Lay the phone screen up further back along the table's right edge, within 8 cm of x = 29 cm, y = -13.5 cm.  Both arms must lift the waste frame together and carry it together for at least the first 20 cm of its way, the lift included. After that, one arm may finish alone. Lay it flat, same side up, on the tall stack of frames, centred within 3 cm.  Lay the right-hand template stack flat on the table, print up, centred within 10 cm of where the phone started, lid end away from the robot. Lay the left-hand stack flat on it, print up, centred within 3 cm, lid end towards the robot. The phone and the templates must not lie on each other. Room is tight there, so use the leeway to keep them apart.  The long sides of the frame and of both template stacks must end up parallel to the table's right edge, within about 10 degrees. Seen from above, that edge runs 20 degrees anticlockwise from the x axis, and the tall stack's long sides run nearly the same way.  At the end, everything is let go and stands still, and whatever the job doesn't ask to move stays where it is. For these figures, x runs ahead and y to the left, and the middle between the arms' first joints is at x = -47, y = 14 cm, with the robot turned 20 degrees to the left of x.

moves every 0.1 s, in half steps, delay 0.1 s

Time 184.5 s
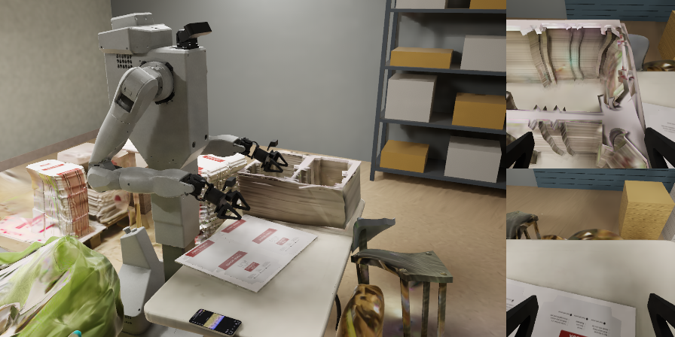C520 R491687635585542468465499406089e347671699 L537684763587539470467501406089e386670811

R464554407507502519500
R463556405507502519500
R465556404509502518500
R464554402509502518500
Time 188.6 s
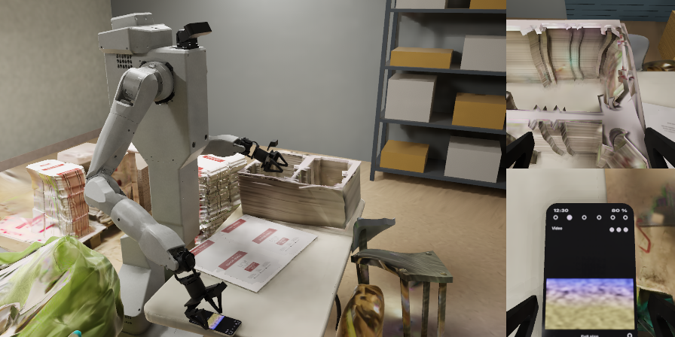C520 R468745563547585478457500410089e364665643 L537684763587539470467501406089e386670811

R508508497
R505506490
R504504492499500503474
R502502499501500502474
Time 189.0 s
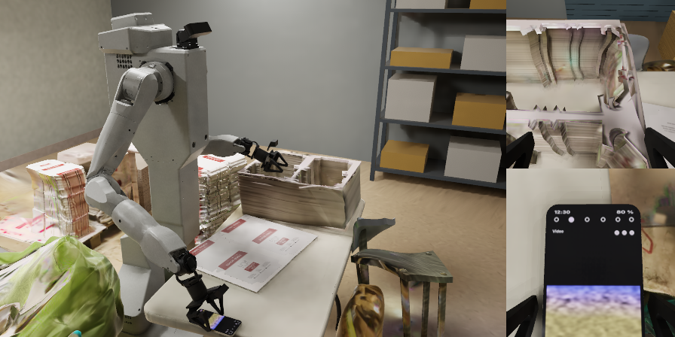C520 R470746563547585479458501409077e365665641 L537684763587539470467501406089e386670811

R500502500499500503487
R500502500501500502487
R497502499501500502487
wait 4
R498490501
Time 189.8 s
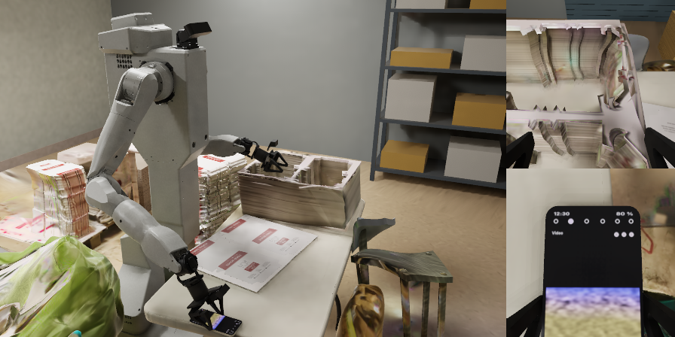C520 R470746563547586479458501409077e365665641 L537684763587539470467501406089e386670811

R500478500
R511452500
R526426497
R571436491498500494490
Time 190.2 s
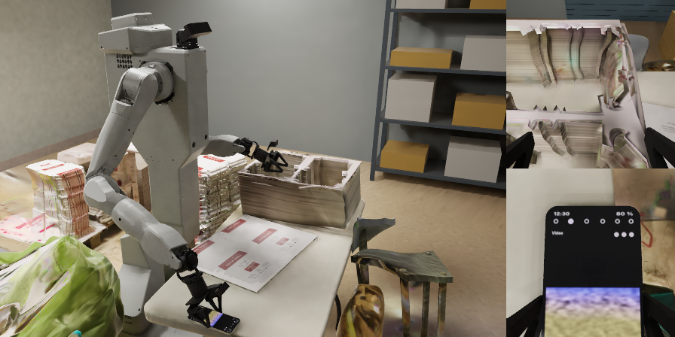C520 R469741565543588480458500409077e367665640 L537684763587539470467501406089e386670811

R614456491497500492490
R636472493497500492490e596504471
R640478500499498492490e601502474
R635480496500498494490
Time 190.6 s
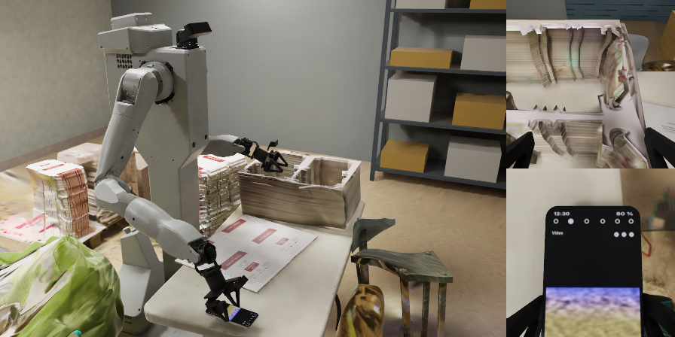C520 R489738565544588480459500409077e379665637 L537684763587539470467501406089e386670811

R632474482498502494490
R639474485498502494490e622492485
R650476497501500491490e630486489
R645482501501500491490e630480493
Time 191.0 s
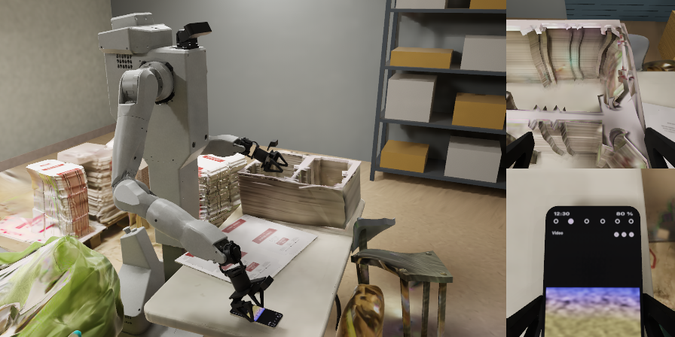C520 R508737563543588479458499409077e398664634 L537684763587539470467501406089e386670811

R640486498499500492490e630476495
R609498496500500494490e608476499
R583506495500500494490e585480501
R548512497500500494490
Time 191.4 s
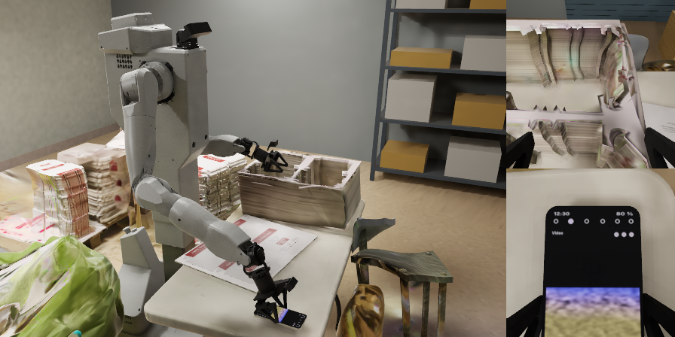C520 R526740563544587479458499409077e414661634 L537684763587539470467501406089e386670811

R523518498500500494490
R506522498
R507516502
R514508503
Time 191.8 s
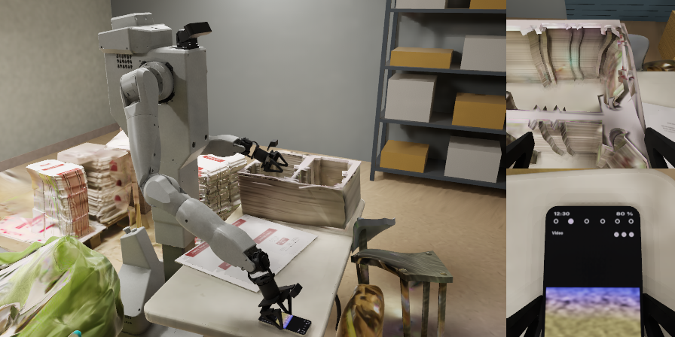C520 R526745562544587478457499410077e420660634 L537684763587539470467501406089e386670811

R516504503
R515502505
R513498506
R512498509501500497514
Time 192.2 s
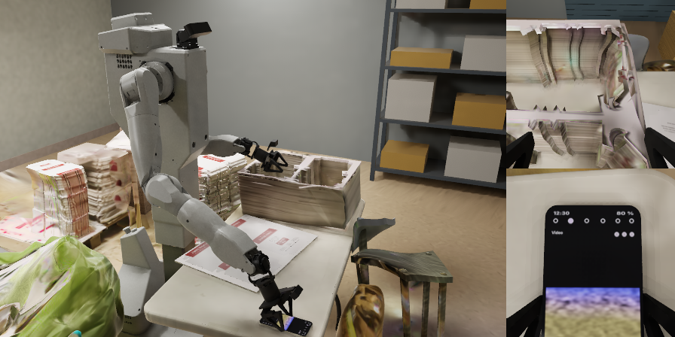C520 R527746562545587478458500409077e422659634 L537684763587539470467501406089e386670811

R512498509501500497513
R512498509501498496511
R509498507
R504498505
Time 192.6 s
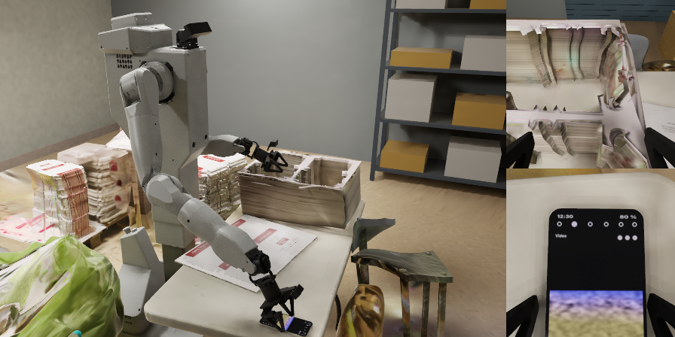C520 R528746562546586478458500409089e422660635 L537684763587539470467501406089e386670811

hold
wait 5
R496492501 L494496489500502500500
R492484503 L485492478498506501500
R480466509 L467482450496512499500
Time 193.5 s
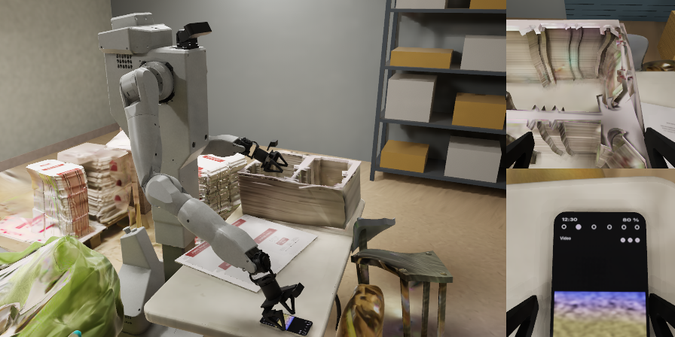C520 R529744564547586479459501409089e419661635 L536684761586539468465500406089e385670811

R467452508 L454472432496516499500
R451454529496498495500 L441468415494520500500
R440462552496498489500 L438462412494522500500
R431478578496494482500e364536535 L438462412494522500500
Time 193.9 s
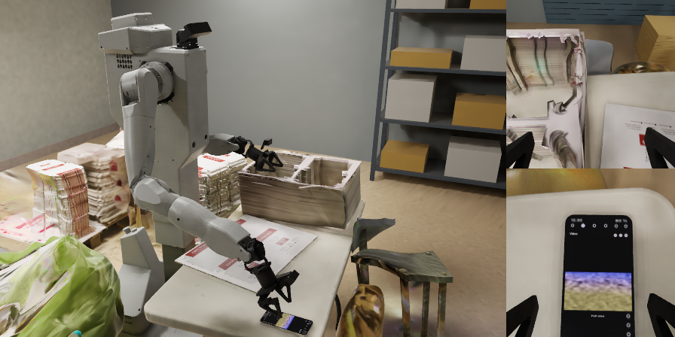C520 R524733567552583477459501409089e406664636 L526677744581537455453496412089e382669811

R425484598497492480500e354532543 L438462412496522499500
R421480605496492476500e348528549 L434464418492524501500
R417474607492492473500e344522557 L428464420487526500500
R415468612492492471500e342516564 L424478455481524501500
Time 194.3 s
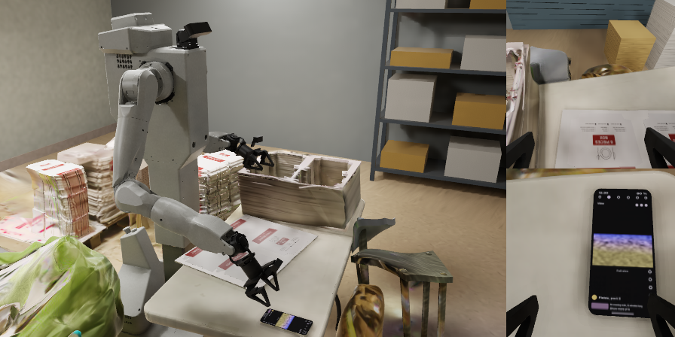C520 R515731580560577478462504407089e387669642 L512669726572533440439490421089e379666814

R412468621493492469500e342510570 L421490486475526503500
R409470629493492469500e343504578 L421508522472524506460
R425480604496494476500e376500564 L452512522484514504460
R423476605495494474500e375494567 L454514525485512505466
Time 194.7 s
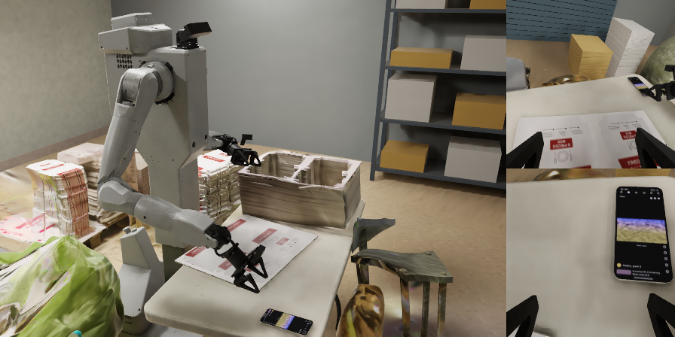C520 R505727594571567478466505406089e369670650 L498668726561522424428476435054e373659824

R421474605495494474460e379488570 L441504524475520503486e480456567
R419476606495494474460e381482571 L428510537470522505500e478446580
R420478608495494474465e386478573 L420522538475524507500
R420480608495494474486e393474575 L424520536473522508500
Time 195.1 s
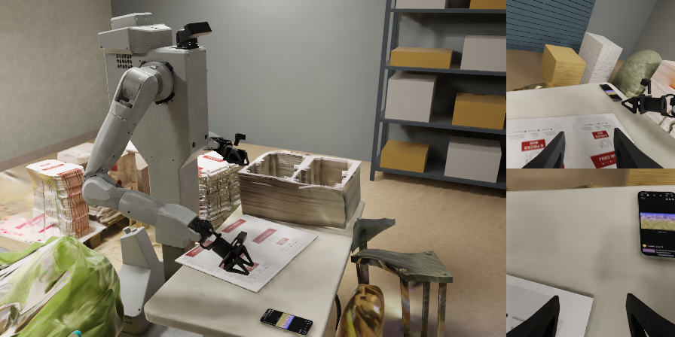C520 R495722610582554479471507405041e352668661 L486667731548506413420464453039e369651835

R419484604502496476500e401472579 L428512535470522506500
R418490598506500476500e410472582 L428512537470522506500e500458558
R420502589516504479500e424472585 L429520539472522506500e506462557
R423512581524508483500 L427524539471522508500
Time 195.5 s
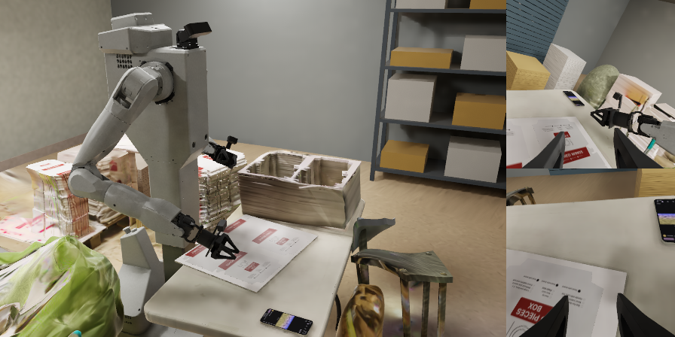C520 R481718628590540482474515405039e336664674 L472668737534486407415453477039e367644845

R429516568526510484500 L440548539475512520500
R433518561527510486500 L451570541479502529500
R436516557527512486500 L464586535485494535500
R436514557527512486500 L476594532490488538500e490492497
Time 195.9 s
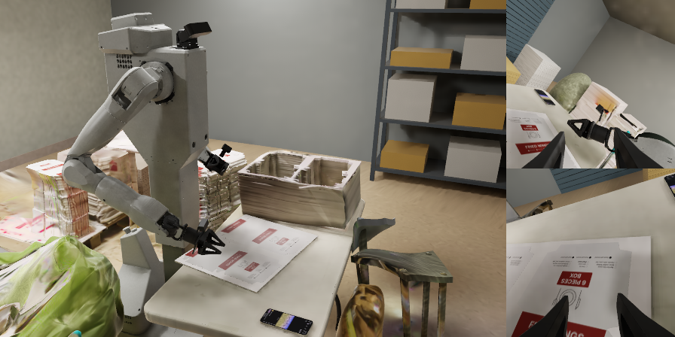C520 R468721640593532482471536412039e326658689 L462679745533476409424436489039e366640849

R437516561527510486500 L482592528490486538500e495498498
R436518559528510488500 L481590528491488535500
R436518559528512488500e479472582 L484592531491488535500
R435518562527512486500e484470585 L485590529492486537500
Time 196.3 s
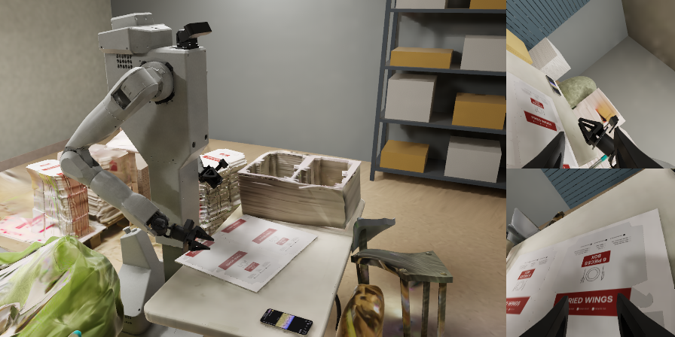C520 R457722652595525482471556422039e321653702 L459698752547481414444418488039e364640847

R435520562527512486500 L482590526490486538500
R435520560528510488500 L484588525490488536500e505512490
R436518557526510489500 L486590526490488536500e510516492
R436518559526512489500 L487590528491488535500
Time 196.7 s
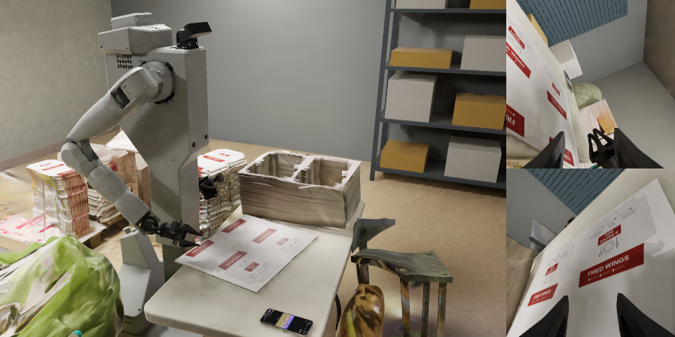C520 R444725663596518479473573437039e317647715 L454716756559489420470405491039e363641843

R445518554524510489500 L492584531493488532500
R452516549522508490500 L489576523492488531500
R468510529512506493500 L491552512495492521500
R480508516508504497500e488490491 L496534506497494514500e513508506
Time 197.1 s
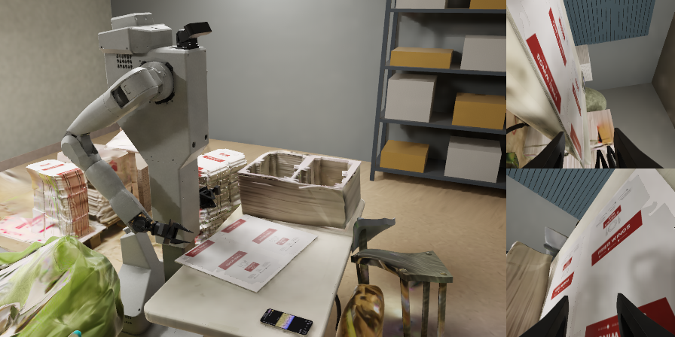C520 R435728673596514476475583450039e315642721 L452731763566499425490401493039e363644841

R492504507e490494484 L498516501498498507500e515506512
R497502503 L502504499
R499500496 L509500507
L505500502
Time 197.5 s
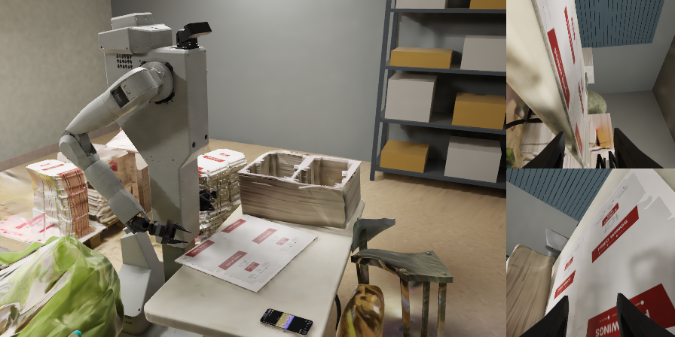C520 R434728674596514475476584452039e314642721 L452733763568500426494400494039e364644841

hold
hold
hold
hold
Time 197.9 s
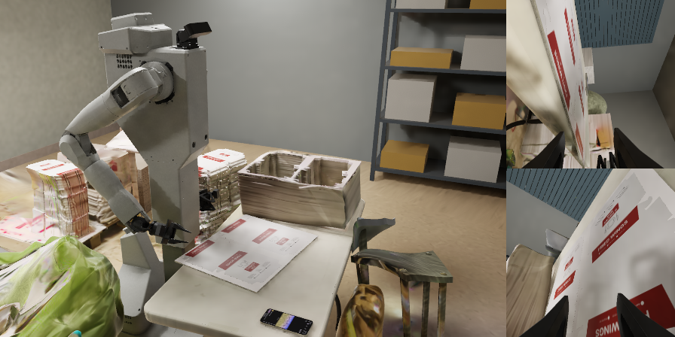C520 R434728674596514476476584451039e314642721 L452733763567500426494400494039e365644841

hold
R497502499501502497495
R495506498503506497495
R488510491510514492500
R483514489514520486500e510508505
R480518486515524484500e513512506
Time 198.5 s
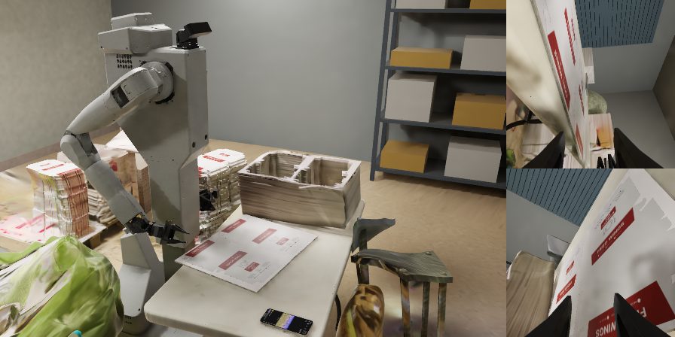C520 R431729672594510468477588459034e316642723 L452733763567500426494400494039e365644841

R479522489517524483500
R477522483519526482500
R478522487519528482500e520516514
R479522490519526482500e517516505
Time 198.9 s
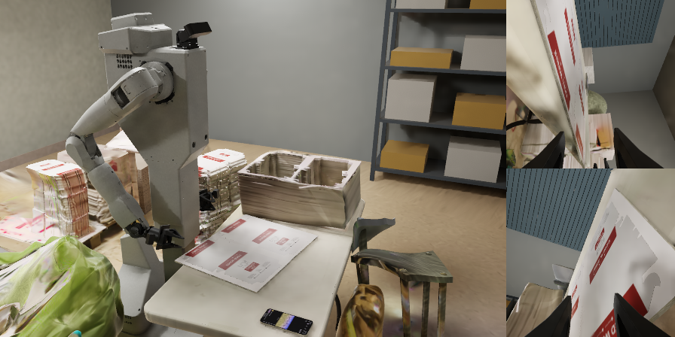C520 R426733670587503452483595475034e320645726 L452733763567500426494400494039e365645841

R481522488519524482500
R475524479519526482500
R477522485519528482500e519516506
R487536492519526482500e524524496
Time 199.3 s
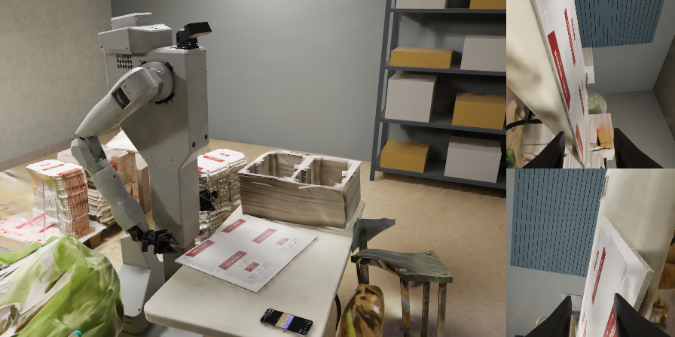C520 R421737666577500436492599491034e324648728 L452733763567500426494400494039e365645841

R491548488516522486500
R507548468510518492500
R527538469504512494500e533540469
R541518472501504496500e517532453
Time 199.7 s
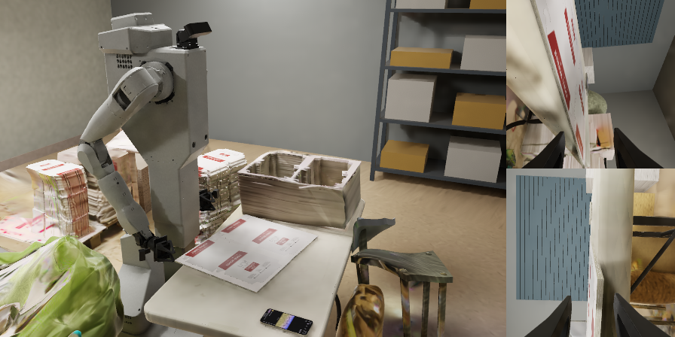C520 R421746663568501427498600500034e330653727 L452733763567500426494400494039e365645841

R538504465
R521498458
R514500474
R509502490502502499465e496504476
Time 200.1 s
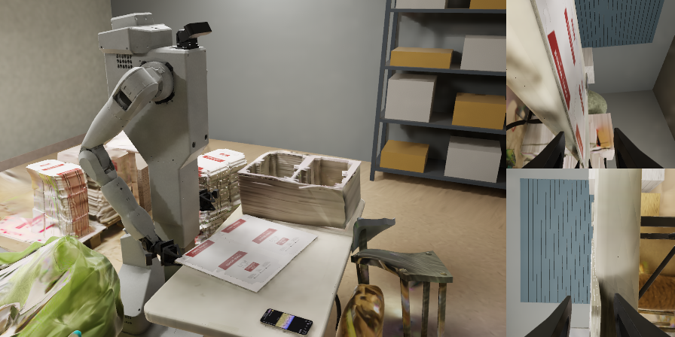C520 R427746657569499428499600498034e332657721 L452733763567500426494400494039e365645841

R504502499502502499465e492502479
R501500497500498500481
R499500492499500503494
R498500494499500503494
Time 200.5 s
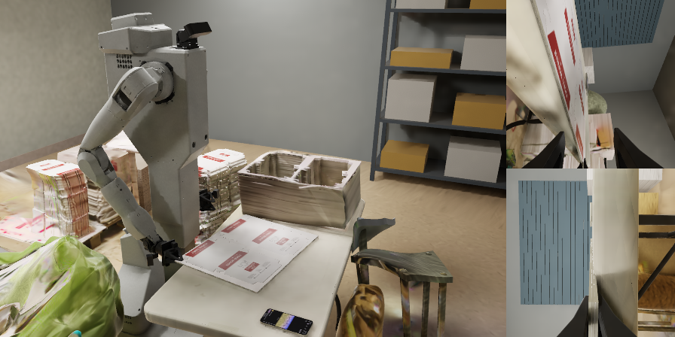C520 R428746658568499427500600499006e331658718 L452733763567500426494400494039e365645841

R499502496499500503494
R493502486499498503494
R489500476498494501494
R480500463498488501494
R474498452498486501494
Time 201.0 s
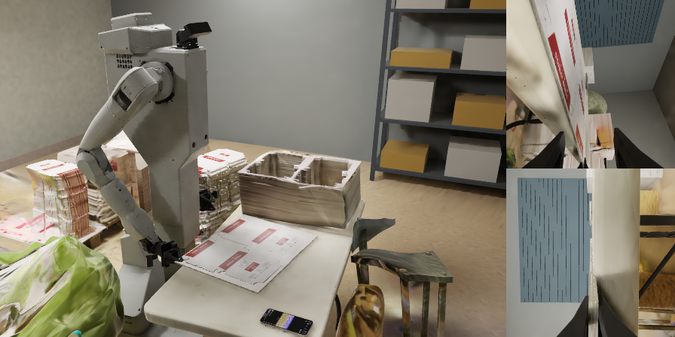C520 R427746655571499430500600500006e330658715 L452733763567500426494400494039e365645841

R467498444498486501494
R462500443498488501494
R463500445499488503494
R464500447499488503494
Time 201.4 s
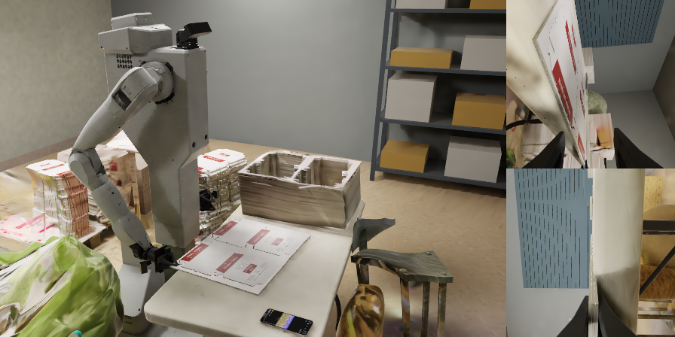C520 R423746646578499438500600499006e325657705 L452733763567500426494400494039e365645841

R464500447498486501494
R464500447498486501494
R468500454498490501494
R470500460499492503494
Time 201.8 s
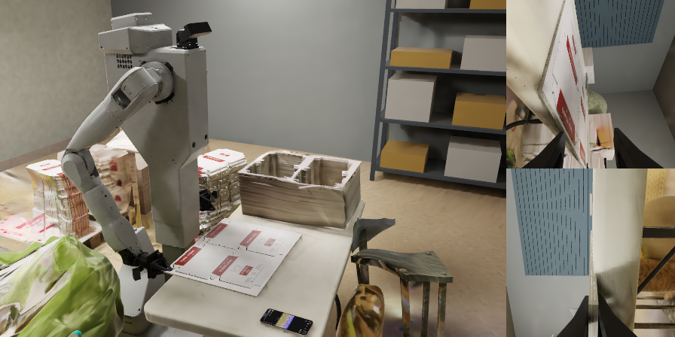C520 R419746638584499446500600499006e322655697 L452733763567500426494400494039e365645841

R479500478
R485500488
R487500494
R488502496
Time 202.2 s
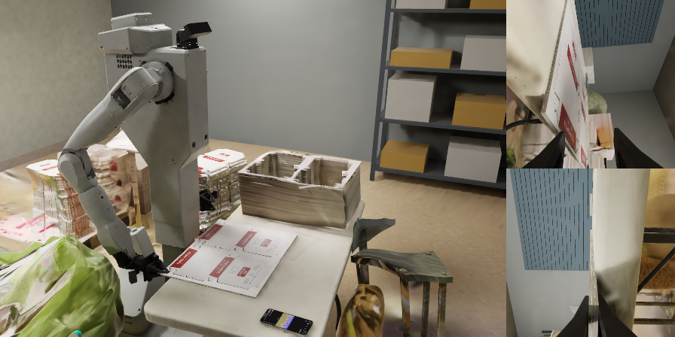C520 R417746635585500448500600499006e321654693 L452733763567500426494400494039e365645841

R490502495
R492502496
R495500498
R497500497
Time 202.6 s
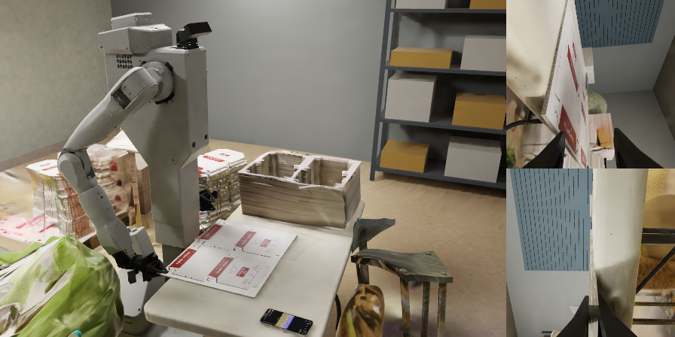C520 R416746635585500448500600499006e321654694 L452733763567500426494400494039e365645841

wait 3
R495500493500504500494
R491500488
R489500483500506500494
R488500479499508498494
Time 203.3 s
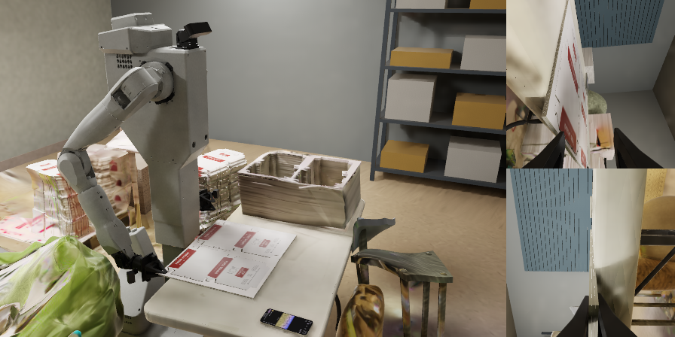C520 R415746634585500447500600499006e321654694 L452733763567500426494400494039e365645841

R490500484499506498494
R497500491
R502500495500504500528
R502498495500502500528
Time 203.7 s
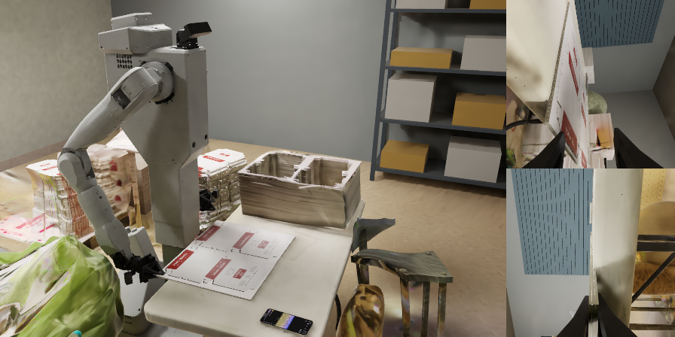C520 R413746632583499444499600498012e321654694 L452733763567500426494400494039e365645841

R507498502502500499521
R514500516503496497500
R511500513
R508500510
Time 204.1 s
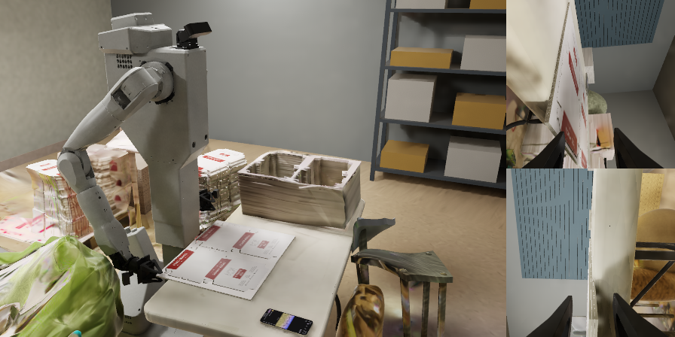C520 R412747631582500443498600498033e320654694 L452733763567500426494400494039e365645841

R505498502
R495498510
R487498517
R478498544
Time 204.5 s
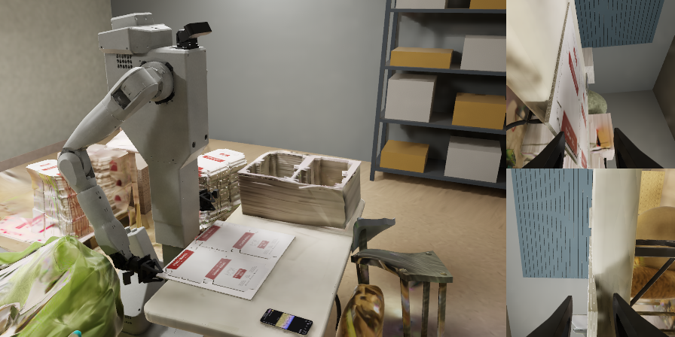C520 R412746632583499444500600498033e320653695 L452733763567500426494400494039e365645841

R470498569503498501500
R484494595503494501500
R500486606502492499500
R521482605501488497500e492484548
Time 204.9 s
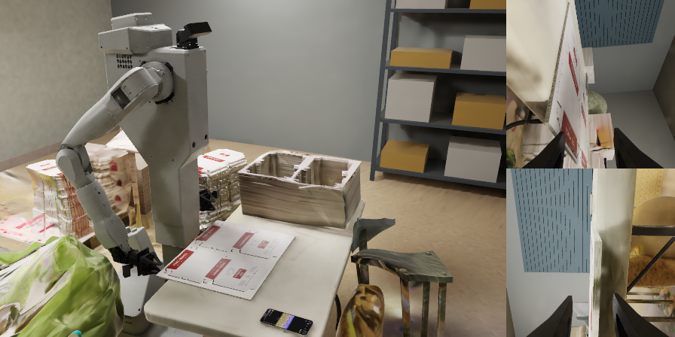C520 R410745649585500447499600499033e317650701 L452733763567500426494400494039e365645841

R532482601499482498500e495488538
R536486600500478500500
R538486599501476502500
R536488593501476502500
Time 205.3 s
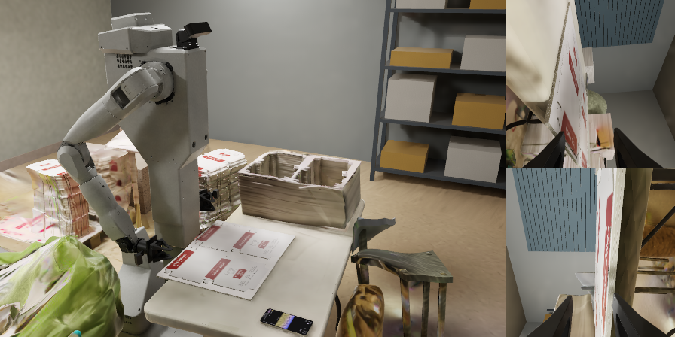C520 R418741671592499461501600499033e316648706 L452733763567500426494400494039e365645841

R535486591500474500500
R535488583500476500500
R530490572498480501500
R522494548498486501500
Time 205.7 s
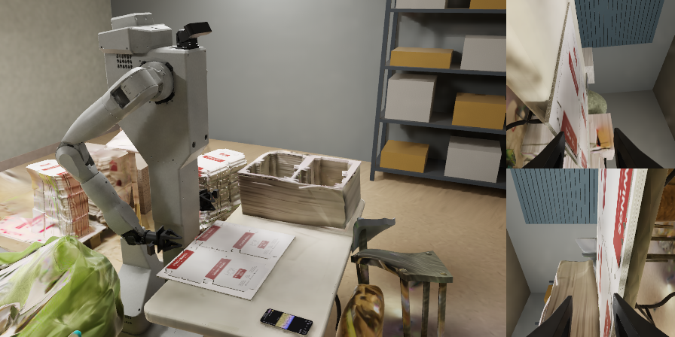C520 R425739689597500477500600500033e315647705 L452733763567500426494400494039e365645841

R515496529498492501500
R507498508
Re498502484
Re498502484
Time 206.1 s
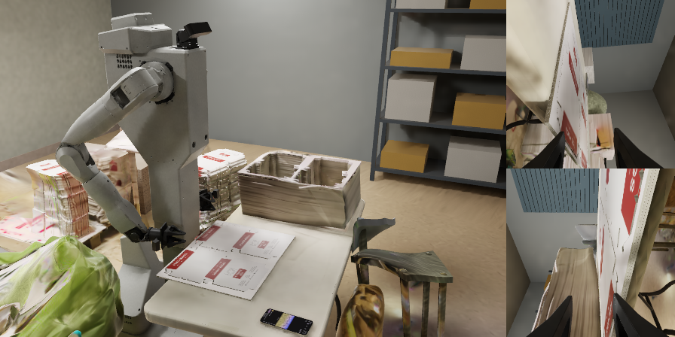C520 R427739694598500481500600499033e315647705 L452733763567500426494400494039e365645841

R501500496
R500500494
R501500496
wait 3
L499510492498500501495
L500520483495498504495
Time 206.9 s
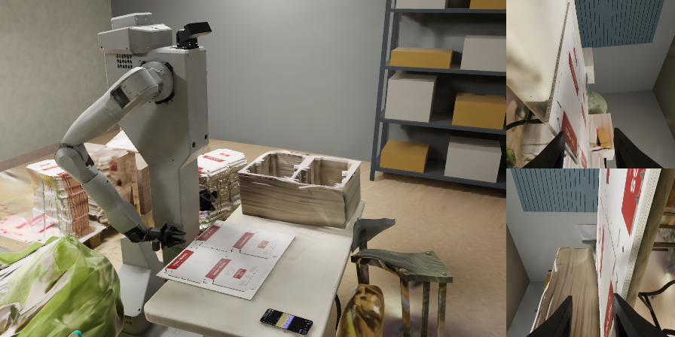C520 R427739693598500481500600499033e315648703 L452733762567500426494400494037e365646840

R502512495 L500544460492498507500
R505526490501500497500e517520477 L500562442489496510500e528554447
R522540484e533536475 L516558439490496508500e535556449
R538544482 L535542449494498502500
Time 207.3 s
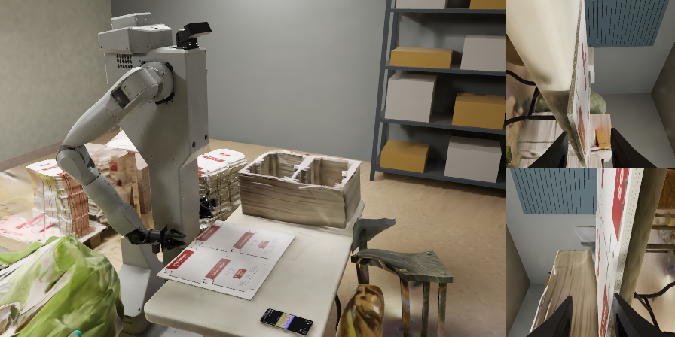C520 R428743692598500481500600500033e318651701 L450745753568501426500400499034e369652834

R549524482 L544518463
R552506490 L540502464
R541498496 L528498471
R527500499 L516498475
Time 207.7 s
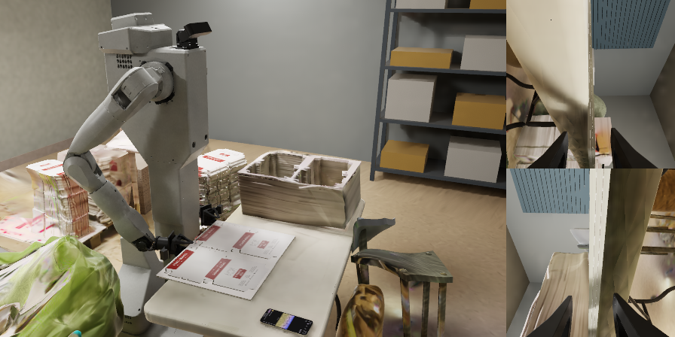C520 R437746688598498481501600498033e323656699 L459747748568500427499400499034e374658829

R513500502502498499467 L507498485498500501466
R504500505503498501467 L502500493498500501466
R500500506503500501482 L501500496499498503481
R498500505500500500494 L501500496499498503495
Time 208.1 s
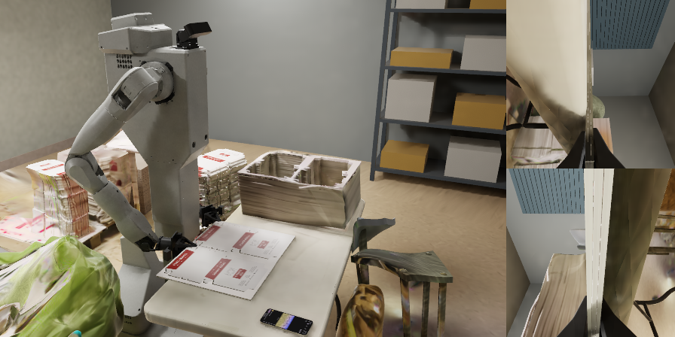C520 R439746688598499481501600500006e324657699 L460746746568499427499400500006e374659828

R498500505500500500494e499500492 L499500496499500503495
R499500504500500500494 L499502496501500502495
R499500515 L498502507
R498500524 L498502518
